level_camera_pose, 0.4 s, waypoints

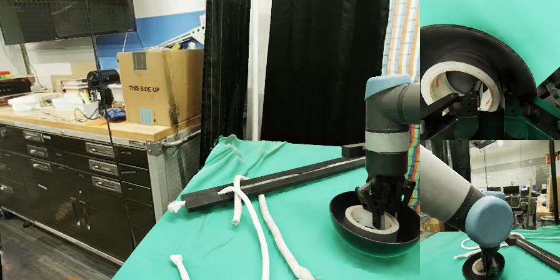R 360 363 513, 4 99 -16, 97 0 24, 24. Camera 410, -1 31 95, 100 5 0
R590591378504599484597500524024

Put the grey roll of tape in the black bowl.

R590565378504599484597500524024
